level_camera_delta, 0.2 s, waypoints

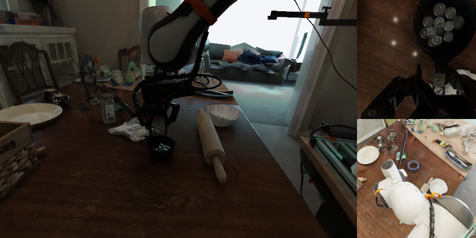R -48 294 548, 4 100 0, -94 4 -35, 46. Camera 326, 3 41 91, 100 -6 0

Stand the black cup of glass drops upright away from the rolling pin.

R490503501500497503500
